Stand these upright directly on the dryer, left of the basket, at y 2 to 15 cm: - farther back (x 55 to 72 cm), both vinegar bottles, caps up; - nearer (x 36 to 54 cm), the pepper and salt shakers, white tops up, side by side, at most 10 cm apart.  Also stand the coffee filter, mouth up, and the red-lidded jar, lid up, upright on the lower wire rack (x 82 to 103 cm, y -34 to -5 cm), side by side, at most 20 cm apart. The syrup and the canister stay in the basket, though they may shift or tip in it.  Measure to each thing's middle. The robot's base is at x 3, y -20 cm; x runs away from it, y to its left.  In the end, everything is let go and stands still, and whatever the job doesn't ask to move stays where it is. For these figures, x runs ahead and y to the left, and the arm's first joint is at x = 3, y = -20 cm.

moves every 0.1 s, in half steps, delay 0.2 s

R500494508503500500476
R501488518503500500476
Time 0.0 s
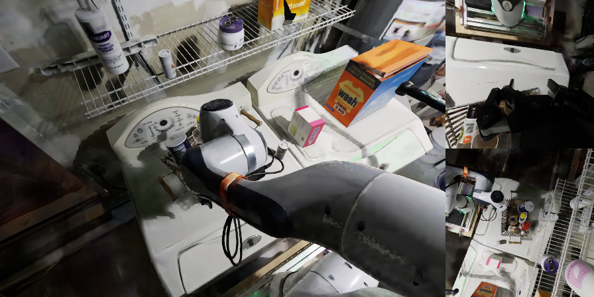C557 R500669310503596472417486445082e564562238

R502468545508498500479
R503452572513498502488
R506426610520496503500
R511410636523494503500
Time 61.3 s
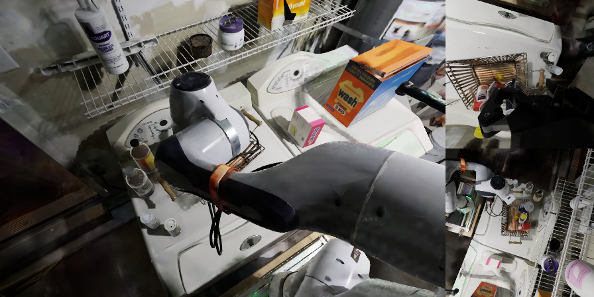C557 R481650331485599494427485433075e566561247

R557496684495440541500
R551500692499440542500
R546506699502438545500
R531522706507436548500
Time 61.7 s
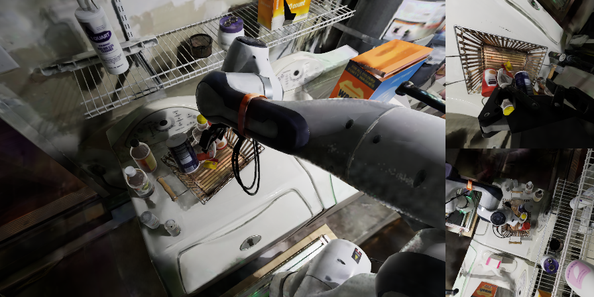C557 R494648355467593484453470417075e561562258

R519538711512434553500
R494560691516440548500
R475576668517444544500
R463570624515456533500
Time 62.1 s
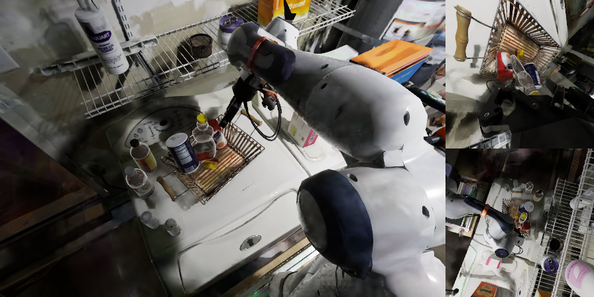C557 R501650380449582476486465408075e549568278

R457554588511466526500
R463526557510478516500
R471504536507486510500
R480490522505490509500
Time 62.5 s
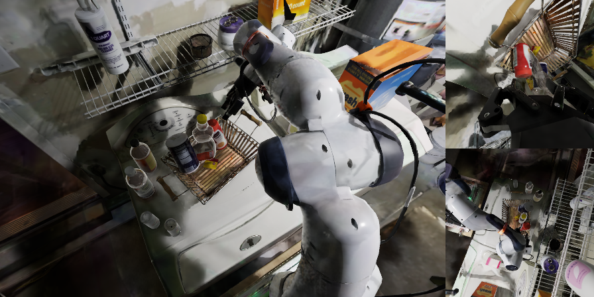C557 R499661394443577470506468406075e541578296

R484486515504494507500
R486490514504494507500
R487496512504496507500
R488500511503496506500
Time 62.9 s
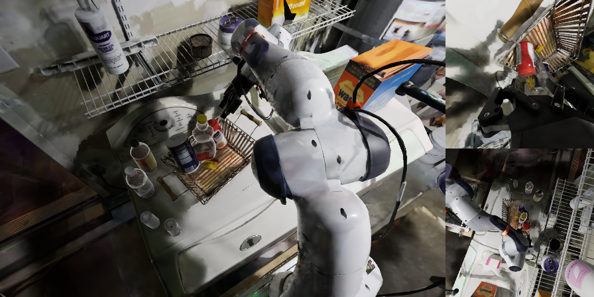C557 R497660395443576470508469405075e540581299

R493504510
R497504506
R498504504
R500500500
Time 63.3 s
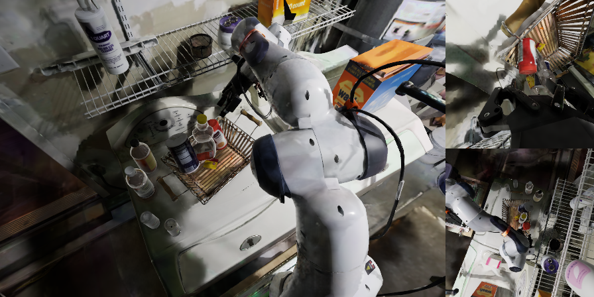C557 R496660397442575470511470405075e540582300

hold
R500496497
R500496497
R502498496
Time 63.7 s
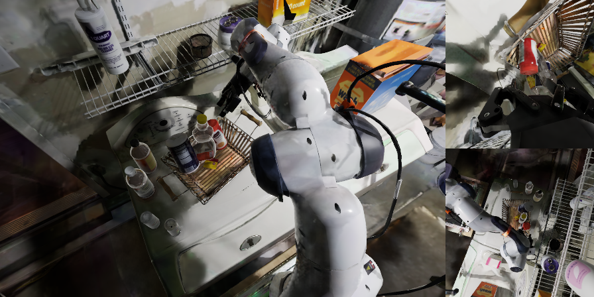C557 R496660397442575470511470405075e539582301

R502498496
R502498496
R502498496
R502498496
R495506491
R489514488500500497500
R471536478500498494500
R453556471503498492500
R448566469503498492500
R453568471504500493500
R467556477504500493500
R479548484504500496500
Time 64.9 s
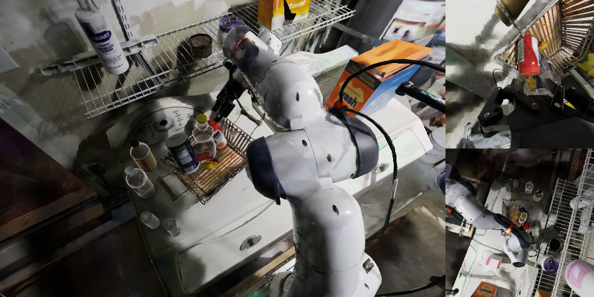C557 R488667393443576468512469406075e537583300

R486536488504500496500
R489532491506502497500
R493524496506502497500
R494518497506502497500
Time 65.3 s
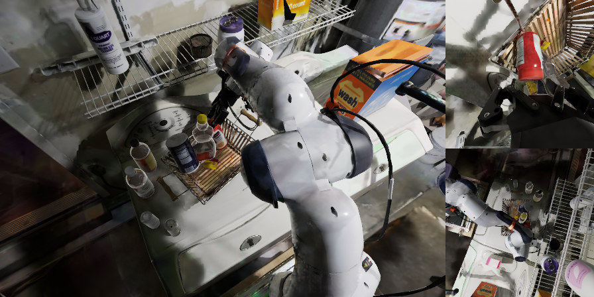C557 R485672391444576468512469406075e535583299

R499512499
R497508500
R497508500506500497460
R497508500504500499460
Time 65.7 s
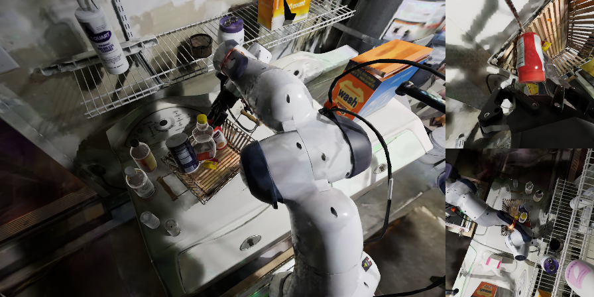C557 R485673390444577468512469406075e535582299

R497506497504500499460
R501506499504500499460
R500506500503500497460
R500506500501500499460
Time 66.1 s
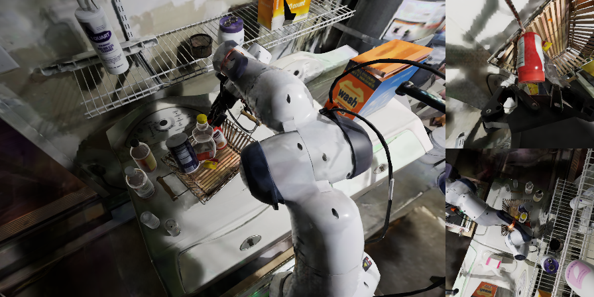C557 R485674390444577469511470405063e535582298

R500506500501498499460
R500506500
R500506500
R501506501
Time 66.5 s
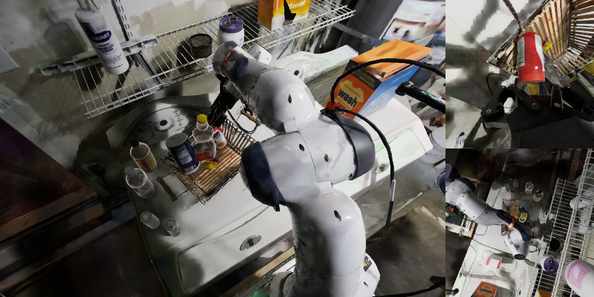C557 R485674390444577470511471405063e535581298

R501506501
R501506501
R501506501
R501506501
R501504501
R504494504
R510482507
R518456513500502500490
R525430518501504499490
R529392533504516499490
R526358542507528499490
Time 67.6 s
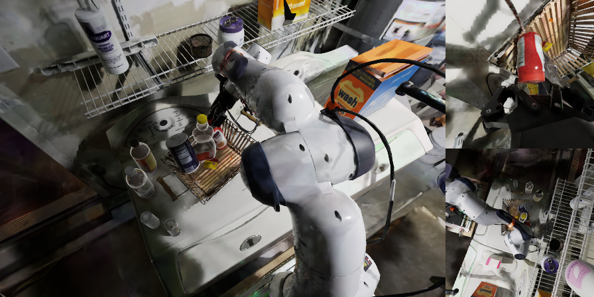C557 R485673391445578470512472405063e535581297

R521316554514544500490
R518290560518556502490
R514274558520562503490
R512268553520564506490
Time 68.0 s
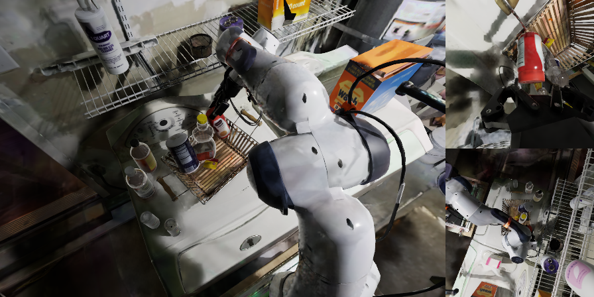C557 R489656401443581486496481402063e539576292

R500272541517562509490
R492278532515560513490
R473284515511550512490
R458288502508542512490
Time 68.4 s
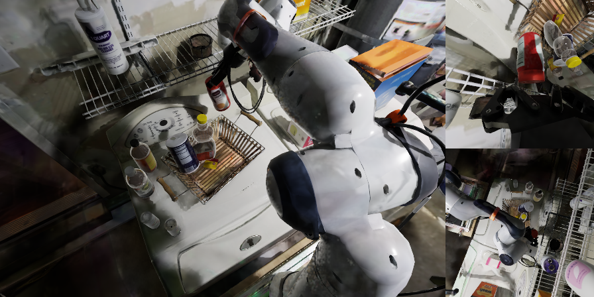C557 R489625410442580515467494406063e544569282

R441306499507536513490
R428322503507534513490
R431368527510540513490
R438404554512548516490
